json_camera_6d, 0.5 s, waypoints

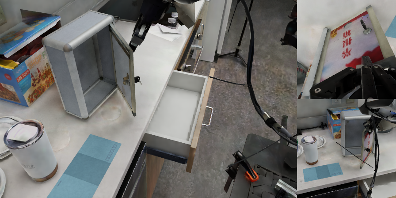R -45 -145 687, -42 63 66, -13 67 -73, 1. Camera 808, 0 -73 -68
{"arm": {"position": [-0.045, -0.145, 0.687], "rotation": [0.900, 0.390, 0.196, -0.134, 0.675, -0.726], "gripper": 0.001}}

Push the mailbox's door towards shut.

{"arm": {"position": [-0.114, -0.122, 0.670], "rotation": [0.883, 0.455, 0.115, -0.250, 0.664, -0.705], "gripper": 0.000}}
